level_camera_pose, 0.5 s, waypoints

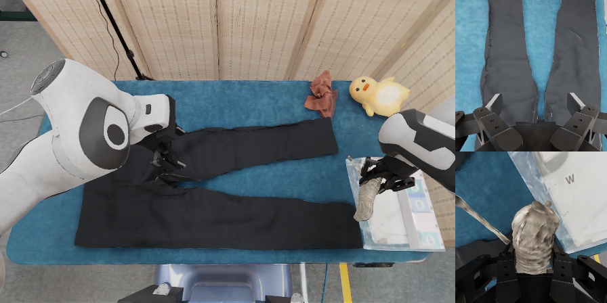R 429 706 180, -17 95 -26, 88 2 -47, 38. L -117 581 243, 43 90 3, 8 0 -100, 85. Camera 852, 0 93 38, 100 0 0
R607676295483595474588502453038 L471645311543590503508500400085

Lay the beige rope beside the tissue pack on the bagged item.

R630691292492594466597500477000
